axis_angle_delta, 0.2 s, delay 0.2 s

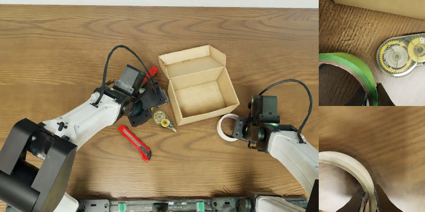R 246 -281 17, 28 -10 -95, -31 -95 1, 9. L 305 44 41, 16 -38 -91, -91 -41 1, 11. Camera 67 30 786, 33 -4 -94, -1 -100 3

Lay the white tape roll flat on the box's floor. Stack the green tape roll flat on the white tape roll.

right position: -1.9 -0.3 6.8; rotation: 0.02 0.10 0.99 4.8; gripper: 0.0
left position: -0.2 0.2 5.4; rotation: 0.75 0.64 0.16 0.6; gripper: 0.0
